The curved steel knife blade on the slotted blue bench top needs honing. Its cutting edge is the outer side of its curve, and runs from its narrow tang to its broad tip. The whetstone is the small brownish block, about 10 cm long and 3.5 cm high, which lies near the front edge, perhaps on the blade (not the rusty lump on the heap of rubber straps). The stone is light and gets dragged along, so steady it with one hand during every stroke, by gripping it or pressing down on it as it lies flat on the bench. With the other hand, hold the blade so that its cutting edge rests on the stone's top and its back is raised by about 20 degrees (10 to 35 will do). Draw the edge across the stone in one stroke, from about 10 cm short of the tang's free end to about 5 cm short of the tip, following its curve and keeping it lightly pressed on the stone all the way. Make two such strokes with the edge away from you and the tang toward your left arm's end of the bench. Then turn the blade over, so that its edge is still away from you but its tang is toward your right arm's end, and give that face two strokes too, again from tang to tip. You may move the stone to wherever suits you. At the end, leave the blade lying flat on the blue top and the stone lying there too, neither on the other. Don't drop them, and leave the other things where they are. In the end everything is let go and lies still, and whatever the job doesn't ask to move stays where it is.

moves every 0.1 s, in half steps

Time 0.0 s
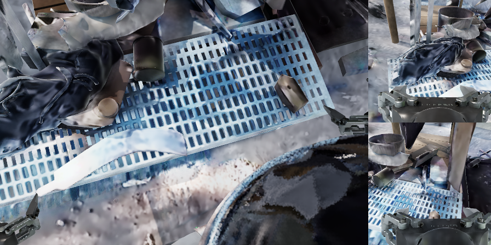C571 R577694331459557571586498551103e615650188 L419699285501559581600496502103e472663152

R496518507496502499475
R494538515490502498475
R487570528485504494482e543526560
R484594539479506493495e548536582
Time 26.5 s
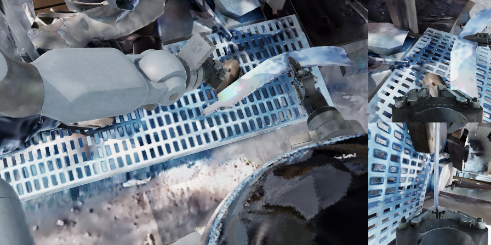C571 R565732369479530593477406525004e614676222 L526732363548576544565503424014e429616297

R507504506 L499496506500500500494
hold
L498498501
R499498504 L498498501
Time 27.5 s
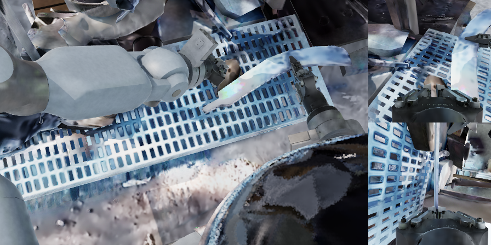C571 R565732370480530593477406525004e613677222 L529734366548576543565503424010e431618298

L533542525
L505532514
L494524507
L502520500
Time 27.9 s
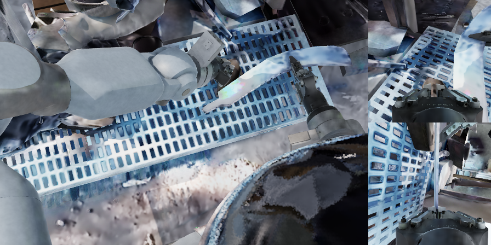C571 R565732370480530593477406525004e613677222 L531740368548576543565503424010e436623299

R496510507 L495518497
R494520515500498500497 L490518491e489516493
R479522503 L490514491e491514494
R469522490500496500497 L492514492
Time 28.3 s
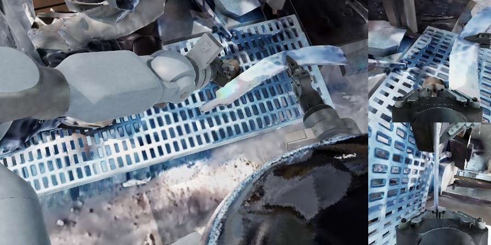C571 R563735372479530593477406525004e611679224 L531741368549575544565503424010e435625299

R450514475500492502497 L492514492
R442512469498492500497 L492514492
R431512462498490501497 L492514492
R432514460495488503497 L492514492
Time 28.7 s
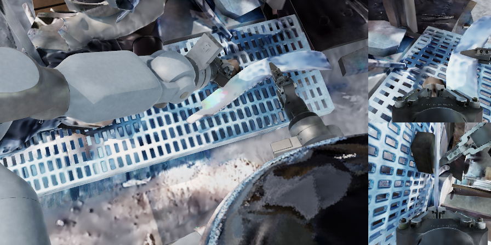C571 R552736367474529592476406523004e610680223 L531741368549575544565503424010e435625299

R435512461496486501497 L492512492
R433512463496484501497 L492512492
R434512459495484503497 L492512492
R438510458493484502497 L492512492
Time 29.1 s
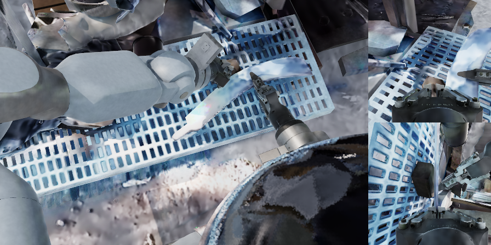C571 R540737361464531588475406523004e610679223 L531741368549575544565503424010e435625299

R435514461490482506497 L494512492
R434516467489480510497 L494512492
R436516466489480512497 L494514492
R441514463486480513497 L494512492
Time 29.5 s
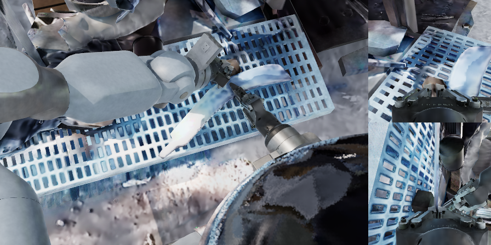C571 R527738355451533581479406526004e611679225 L531741368549575544565503424010e435625299

R442510459489482510497 L493512494
R442510453492484506497 L493512494
R441510446492484508497 L494512492
R445508447492486508497 L494512492
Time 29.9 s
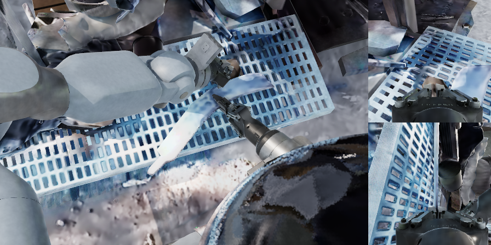C571 R516739347440533573481406528004e611679225 L531741368549575544565503424010e435625299

R448508446492484506497 L493512494
R444506445492482506497 L494512492
R452506453495486505497 L494512492
R460506463497488503497 L493512494
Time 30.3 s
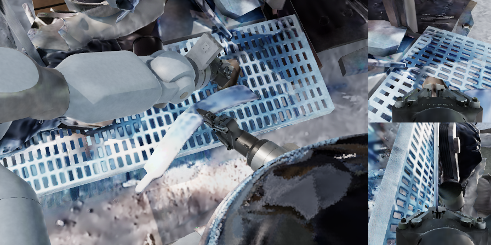C571 R507739339432534565482406529004e612679225 L531741368549575544565503424010e435625299

R488490483498492501497 L493512494
R514472495 L494512492
R554468522503508497497 L494512492
R579474538506516493497 L493512494
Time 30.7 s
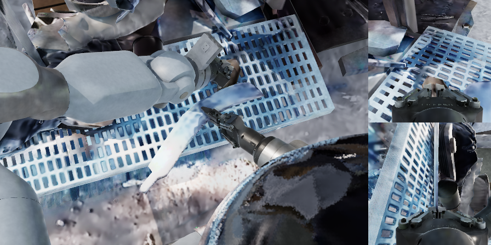C571 R513735341434534567480406529004e615677225 L531741368549575544565503424010e435625299

R600484552509526490497 L493512494
R605488557511530488497 L494512492
R603490557514530485497 L494512492
R603490557517532482497 L493512494
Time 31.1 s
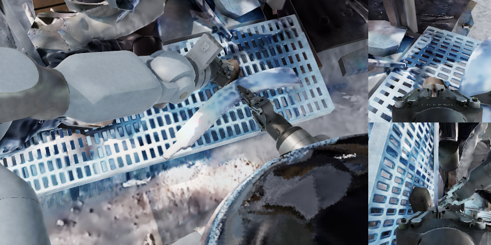C571 R535733353454533582476406524004e616675222 L531741368549575544565503424010e435625299

R605492559511532488497 L493512494
R606500561507528496497 L494512492
R605500559505522497497 L494512492
R600500554503518497497 L493512494
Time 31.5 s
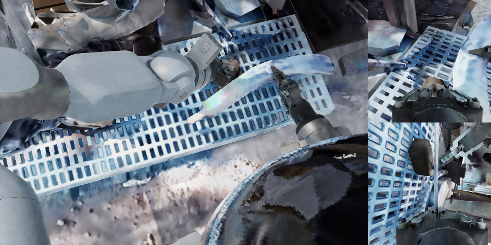C571 R556732365471531591477406524004e615676222 L531741368549575544565503424010e435625299

R575498539502512499497 L493512494
R553498528502506499497e515494516 L494512492
R524500512e514494512 L494512492
R509500504 L493512494
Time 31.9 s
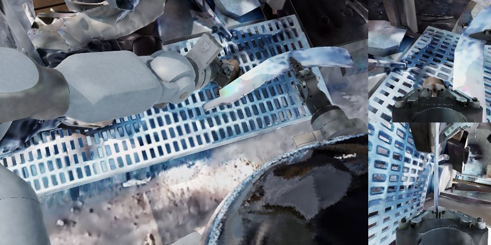C571 R565732370475530592476406524004e617675224 L531741368549575544565503424010e435625299

L493512494
L494512492
L494512492
L493512494
L493512494
L494512492
L494512492
L493512494
L493512494
L494512492
L493512494
R490510506498496501497 L493512494
R481520512495490503497 L494512492
R472520503497490503497 L494512492
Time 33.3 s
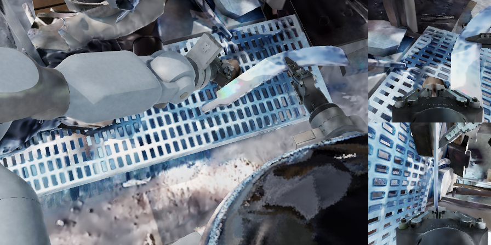C571 R562734371471531591477406525004e617676226 L531741368549575544565503424010e435625299

R469520492 L493512494
R452516478498494500497 L493512494
R439510470498492500497 L493512494
R431512462498490501497 L494512492
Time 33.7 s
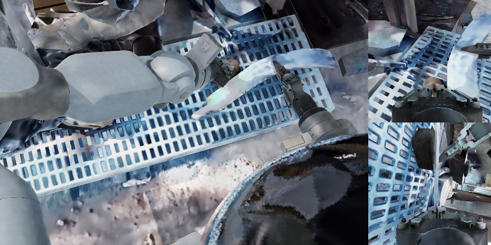C571 R554736368467530590476406523004e616677227 L531741368549575544565503424010e435625299

R432512460495488503497 L494512492
R434512461495486503497 L494512492
R431510462496484501497 L494512492
R432510460494482500497 L494512492
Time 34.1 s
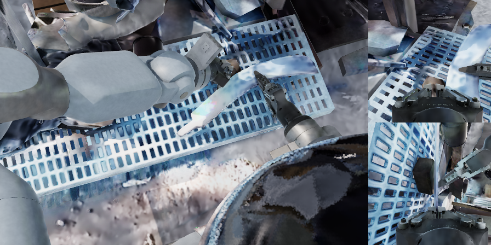C571 R542737362459531586475406523004e615677226 L531741368549575544565503424009e435625299

R430510458493482502497 L494512492
R434512461492482506497 L494512492
R434516465489480512497 L494512492
R436514466486480513497 L493512494
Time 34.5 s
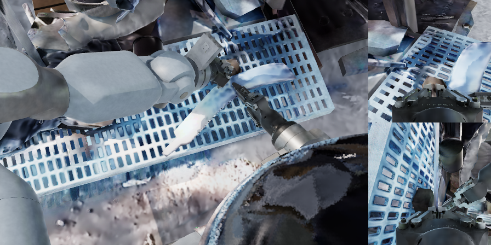C571 R529738355447533578478406525004e615677228 L531741368549575544565503424009e435625299

R443510465487480511497 L494512492
R440510458489482510497 L494512492
R443510455492484506497 L494512492
R442508451494486507497 L494512492
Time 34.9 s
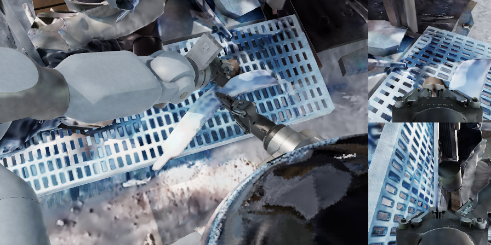C571 R518738349436533570481406527004e615678230 L531741368549575544565503424009e435625299

R442508444492486508497 L494512492
R444506445492484506497 L494512492
R446506445492482506497 L493512494
R450506453495484505497 L493512494
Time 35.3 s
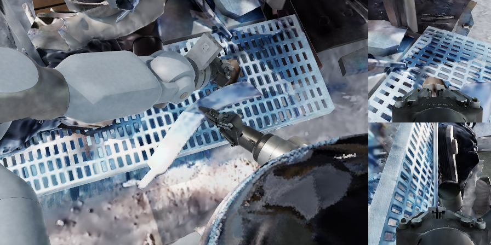C571 R508739339428532561482406529004e615678230 L531741368549575544565503424009e435625299

R460506463495486503497 L494512492
R478504482498492501497 L494512492
R490502491 L493512494
R497502497 L493512494
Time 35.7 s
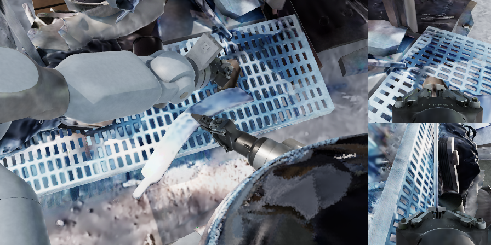C571 R504739336425532557482406529004e615678230 L531741368549575544565503424009e435625299

R497502497 L494512492
R497502497 L494512492
R497502497 L493512494
R497502497 L493512494
R497502497 L494512492
L494512492
L493512494
L493512494
L494512492
L494512492
L493512494
L493512494
L494512492
R513486491 L494512492
R523474483 L493512494
R549452485491512520497 L493512494
R569438488484524541497 L494512492
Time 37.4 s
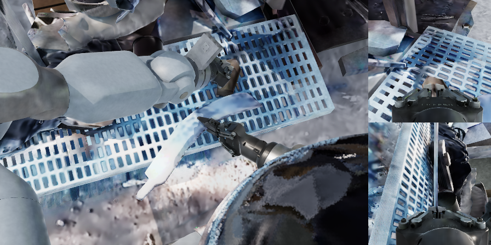C571 R510733332424527559494407536004e618674225 L531741368549575544565503424009e435625299

R578442486468530556497 L493512494
R576450486455530563497 L493512494
R570444493449528566497 L493512494
R565446489444526567497 L493512494
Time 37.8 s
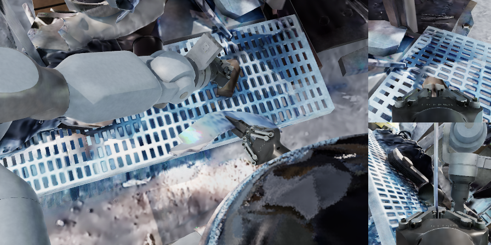C571 R524723329428515568545435562004e622666213 L531741368549575544565503424009e435625299

R557448487443524564497 L493512494
R549452485440522566497 L493512494
R534462486438522567497 L493512494
R522472487436522567497 L493512494
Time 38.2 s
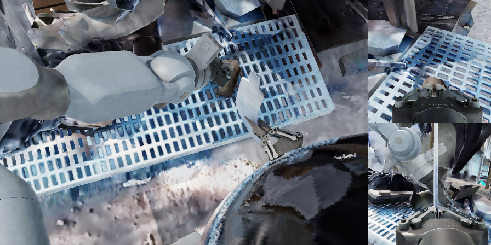C571 R533716326435514574575499566004e626658207 L531741368549575544565503424009e435625299

R503494486436522567497 L493512494
R489504487434522566497 L493512494
R470524486433522564497 L493512494
R457530489435524562497e447528466 L493512494
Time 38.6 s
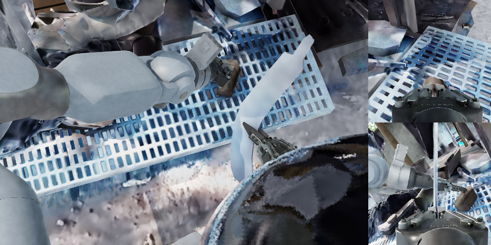C571 R530720323441522577569564534004e622658203 L531741368549575544565503424009e435625299

R446532493435524562497e432538467 L493512494
R443528498437522565497 L493512494
R435514502437520565497 L493512494
R431506503437518563497 L493512494
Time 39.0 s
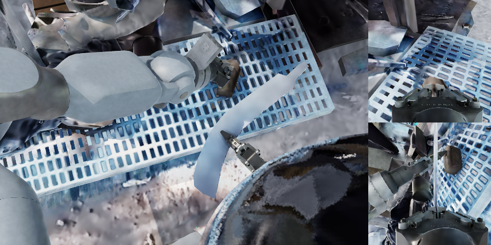C571 R518728321441534573531593482004e609666198 L531741368549575544565503424009e435625299

R422496522454510550497 L493512494
R419496544470506538497e461558548 L493512494
R439506547486504521497e485548560 L493512494
R460512535499498506497 L493512494
